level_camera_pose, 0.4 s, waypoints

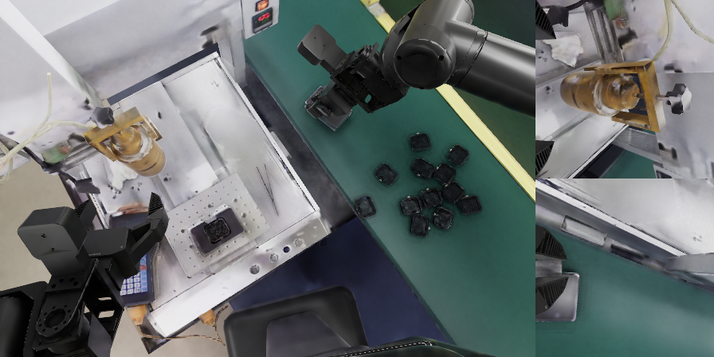R 107 696 351, -31 92 22, 58 0 82, 17. L -227 543 113, -7 59 81, 99 -2 11, 94. Camera 754, 0 97 25, 100 0 0
R527674338469592522558500582017 L443636278493559581599498511094

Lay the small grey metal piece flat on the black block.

R538674339473593525567500574000
